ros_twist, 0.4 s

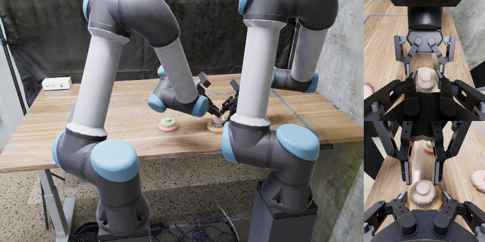R 448 -160 42, 0 71 -71, 100 0 0, 72. L 444 -133 85, 0 -70 -71, -100 0 1, 37. Camera -651 167 713, 85 -12 -51, -15 -99 -1

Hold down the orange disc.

right_twist: {linear: {x: 0.002, y: 0.002, z: -0.011}, angular: {x: 0.00, y: 0.00, z: 0.00}}
right_gripper: {position: 0.072}
left_twist: {linear: {x: 0.000, y: -0.003, z: -0.009}, angular: {x: 0.00, y: 0.00, z: 0.00}}
left_gripper: {position: 0.036}
